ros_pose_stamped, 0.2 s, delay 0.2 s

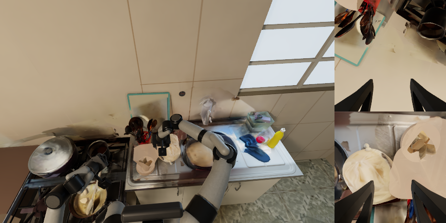R 404 -31 382, -2 9 -100, -2 100 9, 46. L 284 262 508, 78 -2 -63, -31 86 -41, 47. Camera -129 -46 1221, 70 -4 -71, -8 -100 -2
right_pose: {position: {x: 0.4036, y: -0.0311, z: 0.3816}, orientation: {x: 0.008, y: -0.999, z: -0.046, w: 0.008}}
right_gripper: {position: 0.0463}
left_pose: {position: {x: 0.2844, y: 0.2617, z: 0.5077}, orientation: {x: -0.235, y: 0.871, z: -0.124, w: 0.412}}
left_gripper: {position: 0.0468}

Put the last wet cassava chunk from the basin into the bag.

right_pose: {position: {x: 0.4076, y: -0.0870, z: 0.3720}, orientation: {x: -0.076, y: -0.997, z: -0.031, w: 0.001}}
right_gripper: {position: 0.0468}
left_pose: {position: {x: 0.2844, y: 0.2615, z: 0.5076}, orientation: {x: -0.234, y: 0.872, z: -0.124, w: 0.412}}
left_gripper: {position: 0.0483}
